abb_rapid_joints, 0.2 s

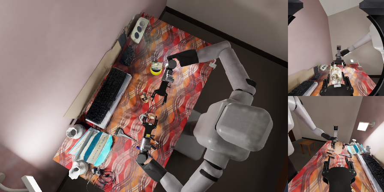R joints 59 52 -84 -89 62 -21 55, 368 6 232, -13 98 -12, 98 15 11, 62. L joints 6 47 16 -95 -52 -23 -63, 359 114 229, 26 -95 19, -96 -27 -7, 51. Camera 369 198 1252, 9 -17 -98, -88 -47 0
T_ROB_R: MoveAbsJ [59.2,52.2,-83.9,-89.3,61.5,-20.5,54.7], vmax, fine, tool0;
T_ROB_R: g_MoveTo 62.2;
T_ROB_L: MoveAbsJ [6.0,46.6,16.0,-95.2,-51.7,-23.3,-62.9], vmax, fine, tool0;
T_ROB_L: g_MoveTo 51.0;

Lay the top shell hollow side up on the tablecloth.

T_ROB_R: MoveAbsJ [56.5,66.1,-82.6,-101.6,59.3,-14.8,47.1], vmax, fine, tool0;
T_ROB_R: g_MoveTo 62.5;
T_ROB_L: MoveAbsJ [8.6,54.1,13.5,-99.7,-49.6,-13.5,-54.7], vmax, fine, tool0;
T_ROB_L: g_MoveTo 44.3;
